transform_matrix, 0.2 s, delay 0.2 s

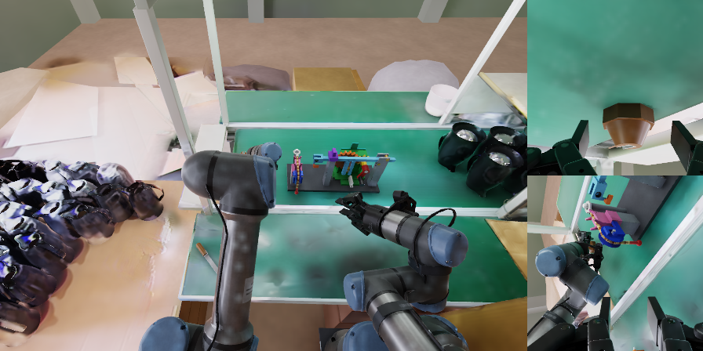R 360 -219 251, 69 46 -57, -40 -41 -82, 34. L 791 115 20, 59 40 -70, -56 83 0, 72. Camera -85 -1 914, 65 2 -76, 3 -100 -1
right matrix: 0.606 -0.401 0.687 0.360 -0.789 -0.412 0.456 -0.219 0.100 -0.818 -0.566 0.251; gripper: 0.034
left matrix: -0.585 -0.556 0.591 0.791 -0.390 0.831 0.396 0.115 -0.712 0.001 -0.703 0.020; gripper: 0.072

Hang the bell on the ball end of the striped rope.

left matrix: -0.584 -0.556 0.591 0.804 -0.390 0.831 0.396 0.123 -0.712 0.001 -0.702 0.007; gripper: 0.032
